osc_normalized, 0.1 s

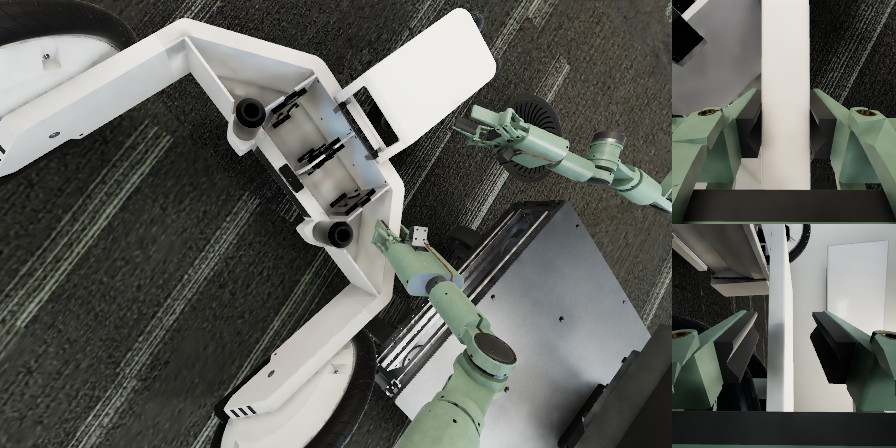R 458 -196 327, 86 50 -9, 12 -1 99, 41. L 379 37 246, 28 -32 -91, -75 -66 0, 27. Camera 624 264 873, -24 -22 -94, -62 -71 33

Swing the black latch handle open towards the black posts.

[-0.001, 0.000, -0.004, 0.000, -0.017, 0.000, -0.11, -0.002, 0.002, 0.000, 0.000, 0.000, 0.000, 1.00]
